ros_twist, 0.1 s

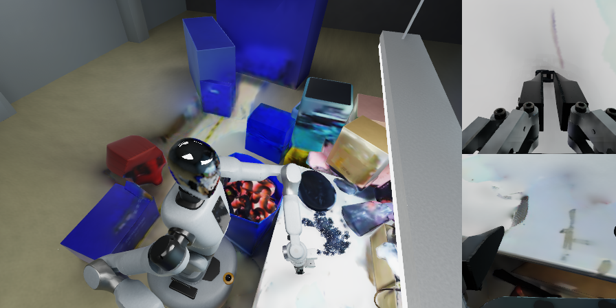R 300 -337 179, 80 21 -57, 24 -97 -1, 98. L 500 94 27, 25 9 -96, 38 -92 1, 13. Camera 309 -410 1347, -26 64 -72, 93 38 0

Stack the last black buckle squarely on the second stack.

right_twist: {linear: {x: 0.000, y: 0.000, z: 0.000}, angular: {x: 0.00, y: 0.00, z: 0.00}}
right_gripper: {position: 0.098}
left_twist: {linear: {x: 0.003, y: -0.005, z: 0.000}, angular: {x: 0.00, y: 0.00, z: 0.00}}
left_gripper: {position: 0.008}
